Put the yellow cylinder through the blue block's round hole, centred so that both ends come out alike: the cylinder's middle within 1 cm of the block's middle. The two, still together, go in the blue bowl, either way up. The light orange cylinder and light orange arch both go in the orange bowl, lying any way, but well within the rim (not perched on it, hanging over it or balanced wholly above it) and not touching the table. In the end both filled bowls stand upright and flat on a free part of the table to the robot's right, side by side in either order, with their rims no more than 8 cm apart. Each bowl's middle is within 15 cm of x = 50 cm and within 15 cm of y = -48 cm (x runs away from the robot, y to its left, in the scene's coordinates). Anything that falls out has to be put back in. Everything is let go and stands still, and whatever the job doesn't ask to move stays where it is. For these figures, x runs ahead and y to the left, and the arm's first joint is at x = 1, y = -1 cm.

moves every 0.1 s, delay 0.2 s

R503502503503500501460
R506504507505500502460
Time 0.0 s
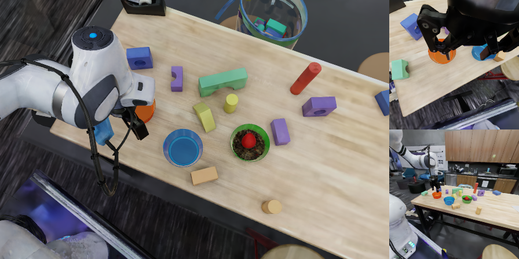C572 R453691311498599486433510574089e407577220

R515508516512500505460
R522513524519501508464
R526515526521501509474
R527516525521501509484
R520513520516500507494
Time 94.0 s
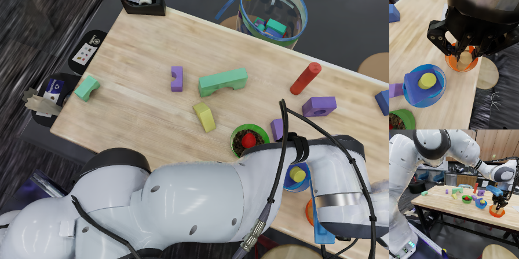C572 R586703254497600496505504600037e471607248

R511506500502500498490
R511506500502500498490
R511506500502500498490
R510506500502500498519
R508504500502500498519
R506502501501499499519
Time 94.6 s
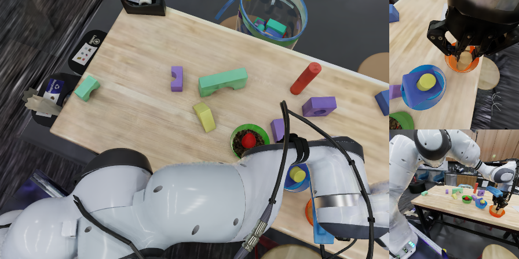C572 R587704254498600497505503600037e472607248

R503500501500499500513
R502498501
hold
hold
R498500500
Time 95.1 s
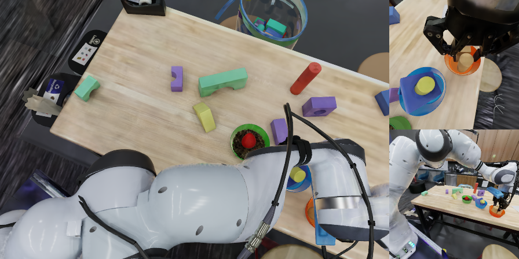C572 R589705254500600498505502600056e473609248

R497500499
R497500499
R497500499
R498499499
R498494500
R499488500
R499478500
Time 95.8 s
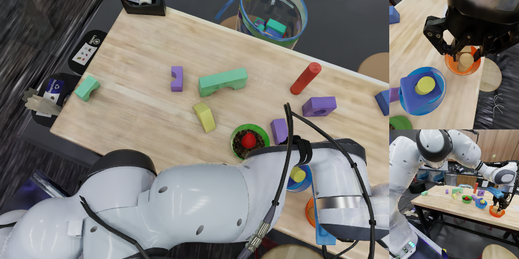C572 R589705254499600498505502600056e473609248

R499469499
R491455497500501499533
R484444494499501499533
R477443493499501500531
R472447493499501500521
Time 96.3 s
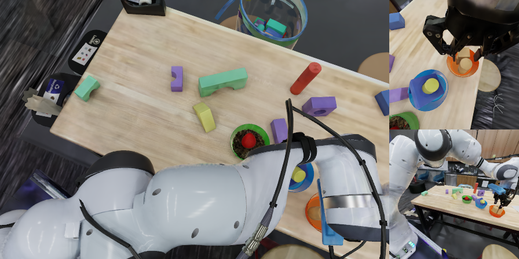C572 R590697255499600499504501600063e472607247

R474462495499502500511
R476476496
R481490497498502500500
R485497497497502501500
R487501497497502501500
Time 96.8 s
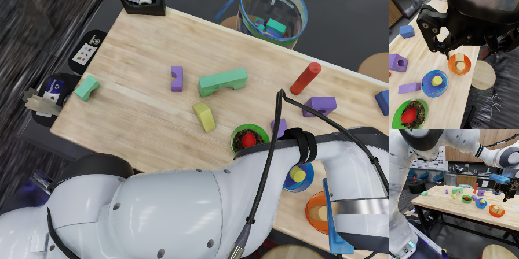C572 R585680254500600501503499600089e466600244

R489501497497503500500
R490500497498503500500
R491500497498503500500
R492499498
R495499498
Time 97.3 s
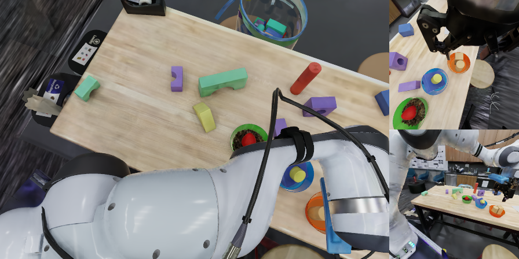C572 R583680254499600499504501600089e465599244

R497499499
hold
R503501500
R504501500
R504501500
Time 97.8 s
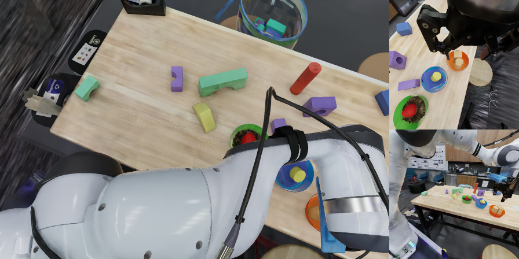C572 R581679253498600498505502600089e463597244

R503501501
R502501501
R502501501
hold
hold
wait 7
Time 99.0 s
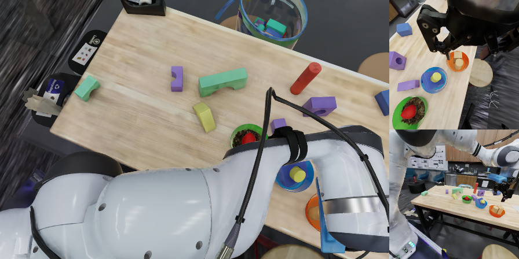C572 R581680253499600498505502600089e463597244

hold
hold
hold
hold
hold
hold
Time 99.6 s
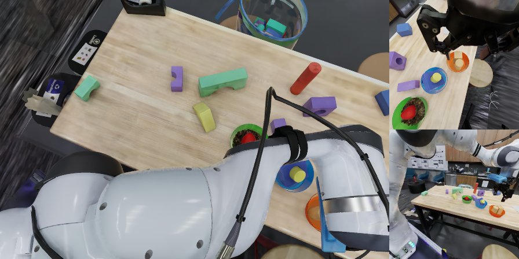C572 R582680253500600498505502600089e463597244

hold
hold
hold
hold
hold
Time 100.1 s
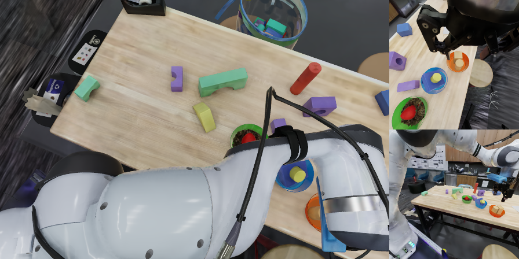C572 R582680253500600498505502600089e463597244

hold
hold
hold
hold
hold
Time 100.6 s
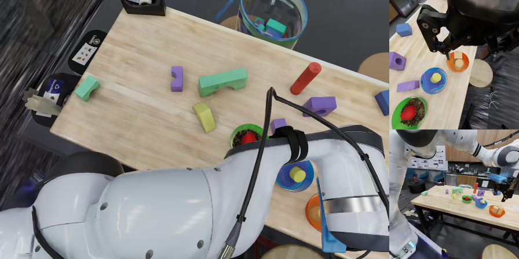C572 R582680253500600498505502600089e463597244

hold
hold
hold
hold
hold
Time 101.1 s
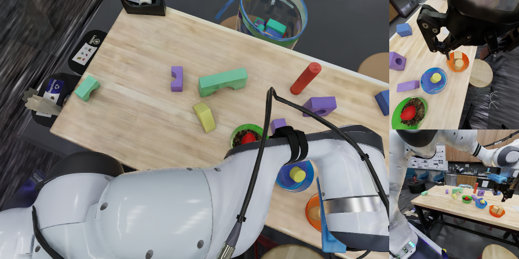C572 R582680253500600498505502600089e463597244

done
